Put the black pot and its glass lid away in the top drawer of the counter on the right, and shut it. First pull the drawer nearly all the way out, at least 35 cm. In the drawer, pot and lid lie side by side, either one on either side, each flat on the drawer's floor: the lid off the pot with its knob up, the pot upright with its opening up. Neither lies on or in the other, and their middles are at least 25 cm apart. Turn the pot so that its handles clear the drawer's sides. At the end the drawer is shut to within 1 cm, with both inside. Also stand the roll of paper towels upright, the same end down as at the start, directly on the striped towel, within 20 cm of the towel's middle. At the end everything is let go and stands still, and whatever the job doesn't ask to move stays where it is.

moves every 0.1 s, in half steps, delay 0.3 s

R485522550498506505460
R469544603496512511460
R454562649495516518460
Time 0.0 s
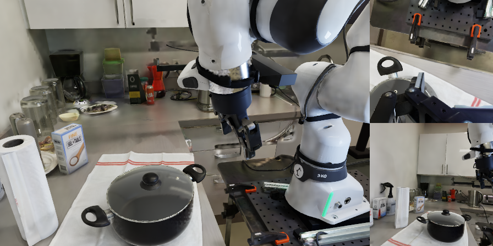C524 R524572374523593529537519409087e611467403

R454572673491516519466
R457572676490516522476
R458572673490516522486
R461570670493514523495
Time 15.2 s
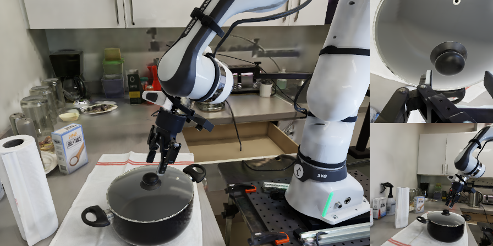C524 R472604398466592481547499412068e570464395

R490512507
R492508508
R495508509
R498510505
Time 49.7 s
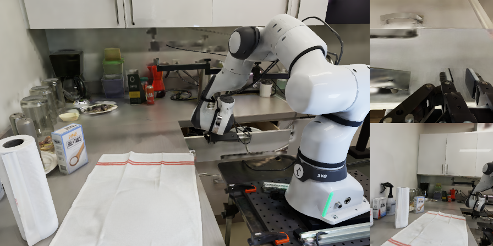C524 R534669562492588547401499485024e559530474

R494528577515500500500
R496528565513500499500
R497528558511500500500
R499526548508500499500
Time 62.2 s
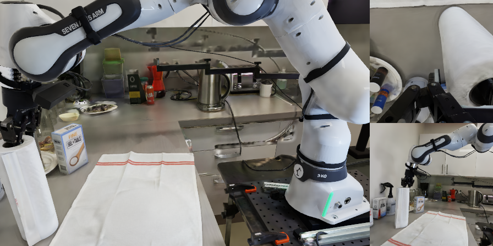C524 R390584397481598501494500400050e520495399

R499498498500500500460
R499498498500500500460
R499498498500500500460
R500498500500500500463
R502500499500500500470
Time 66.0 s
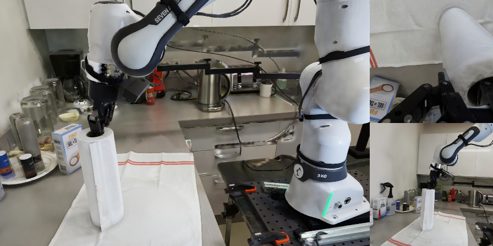C524 R436584409481598503488501401028e555469402

R499498498498500501520
R499498498498502501513
R501476497
R501454497
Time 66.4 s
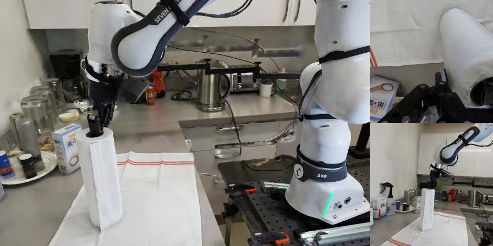C524 R436584409481598503488501401044e555469402

R512420497
R523396497
R545372493
R562358492
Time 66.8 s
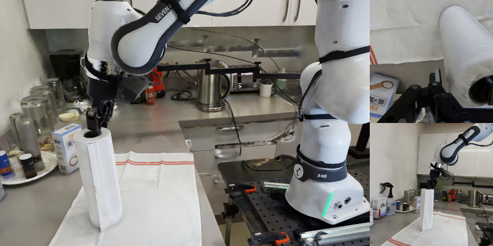C524 R435580409479598503488500401048e558468402

R555394491
R541436495
R527478497499502494500
R519504498501502493500
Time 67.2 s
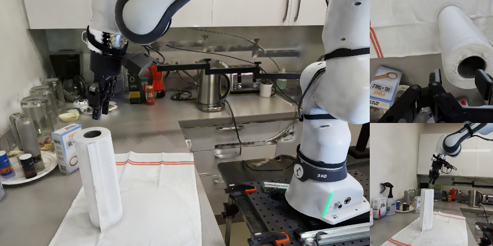C524 R440562408478598502488500401048e567465401

R514510498501502493500
R510508498499502494500
R506502499
hold
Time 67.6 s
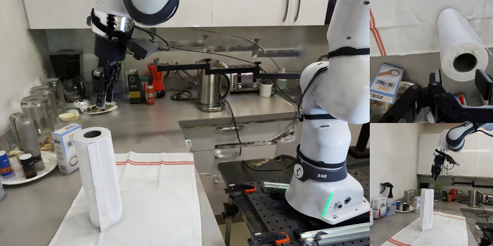C524 R442559408479598502488500401048e572464401

hold
R498496501
R496496500
R496496500
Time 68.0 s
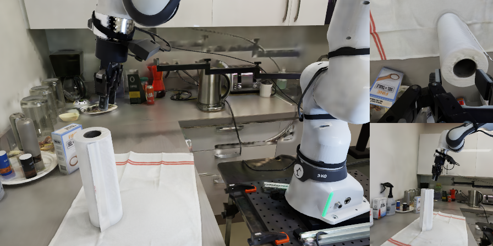C524 R443559408480598502488500401048e572464401

R496496500
R496498500
hold
hold
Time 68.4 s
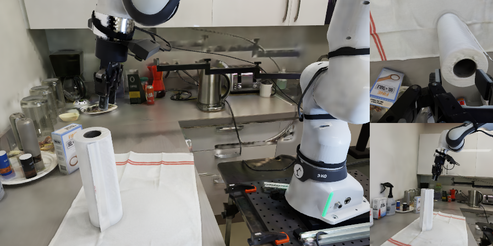C524 R443559408481598502487500401048e572464401

hold
hold
hold
hold
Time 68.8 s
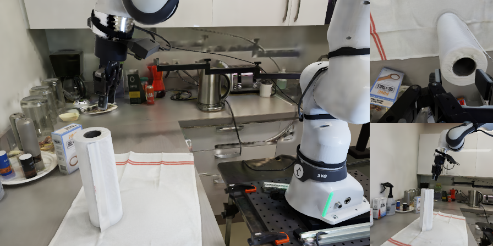C524 R443559408481598502487500401048e572464401

hold
hold
hold
hold
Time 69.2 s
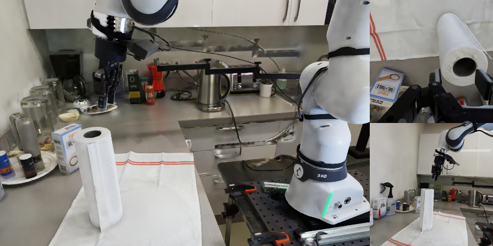C524 R443559408481598502487500401048e572464401

hold
hold
hold
hold
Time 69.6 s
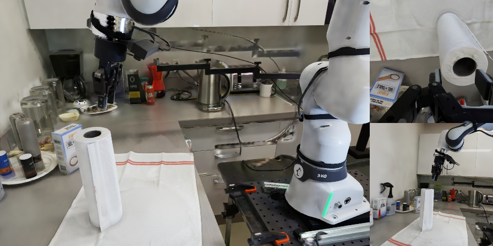C524 R443559408481598502487500401048e571464401

done
